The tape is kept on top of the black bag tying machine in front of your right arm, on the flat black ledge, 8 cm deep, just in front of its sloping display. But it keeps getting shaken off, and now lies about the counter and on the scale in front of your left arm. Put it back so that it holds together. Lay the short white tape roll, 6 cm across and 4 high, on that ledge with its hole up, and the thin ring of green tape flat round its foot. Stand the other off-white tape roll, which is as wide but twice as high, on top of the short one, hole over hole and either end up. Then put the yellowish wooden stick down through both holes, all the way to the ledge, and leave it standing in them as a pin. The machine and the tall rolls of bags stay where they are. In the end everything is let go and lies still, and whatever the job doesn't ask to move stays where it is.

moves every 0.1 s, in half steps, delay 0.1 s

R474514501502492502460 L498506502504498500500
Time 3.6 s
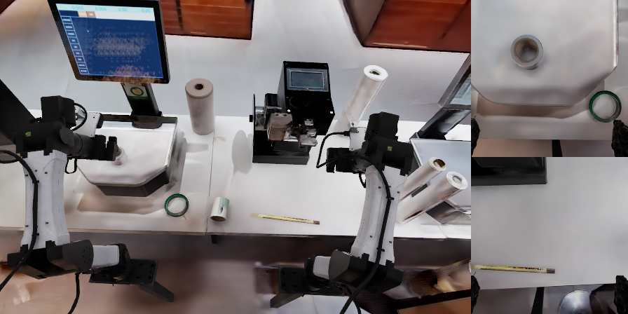C557 R588666358505588547600498493094 L409666366499586551600501501094

R450526503506484504460 L496514506508498500500
R428536502508478504469 L494518508512498501500
R420526503516478503489 L493508510520496501500
R420518507520480505494 L491498513526496503500
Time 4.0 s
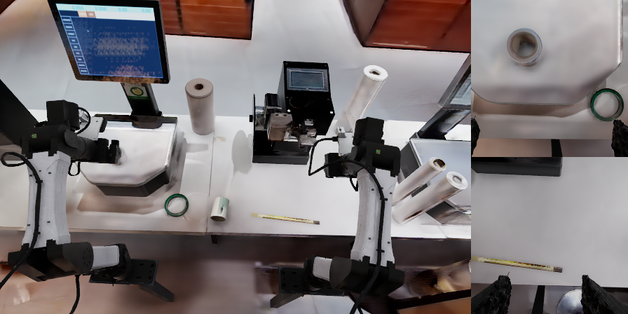C557 R581673358500589545600499503048 L409671366499587549600500501094

R422518510520482507500 L489496517526494503500
R425520514520482507500 L491496519524496501500
R425520514519482509500 L489498521524494501500
R423520514519482509500 L489500521522494499500
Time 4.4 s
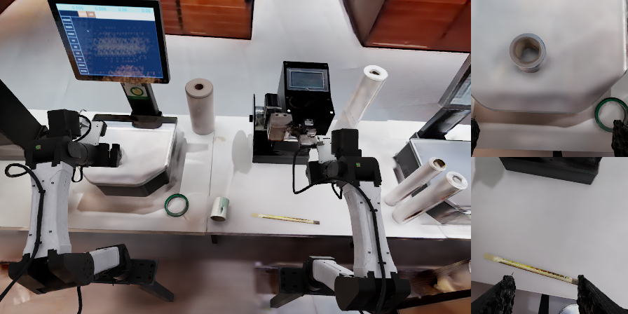C557 R569679357492587549599500515045 L408674366498584555600501502094

R423518514521482509500 L491498519522496499500
R423518514521482509500 L491496521522496499500
R423518514521484509500 L495496518522496499500
R423516516521484511500 L497496518522498499500
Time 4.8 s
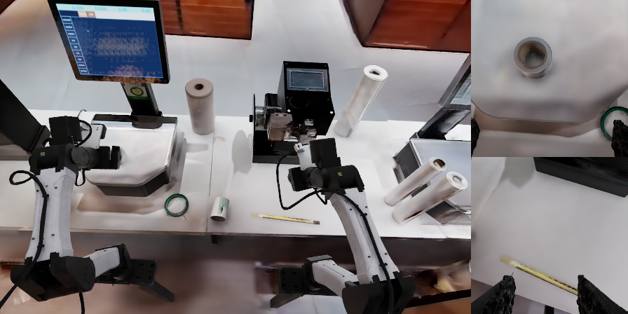C557 R556686357483585551596502528045 L406678368496581558600502504094

R423516516521484511500 L495496518522496499500
R425516518521486509500 L493496518524496499500
R425514518521486509500 L493496520524496497500
R423514520521486509500 L495494520524496497500
